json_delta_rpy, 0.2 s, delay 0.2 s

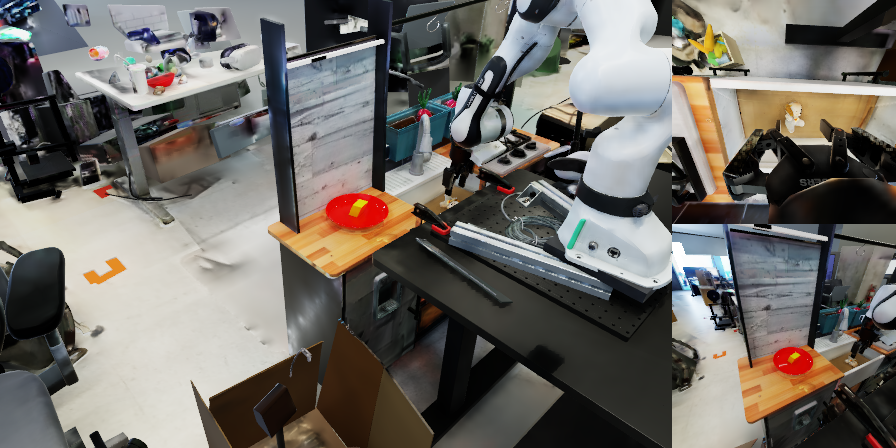R 533 -248 -12, 5 1 -100, -10 100 0, 71. Camera -324 948 832, 64 -52 -57, -64 -77 0

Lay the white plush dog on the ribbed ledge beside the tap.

{"arm": {"position": {"x": 0.2, "y": -0.2, "z": -0.7}, "grip": 0.80}}
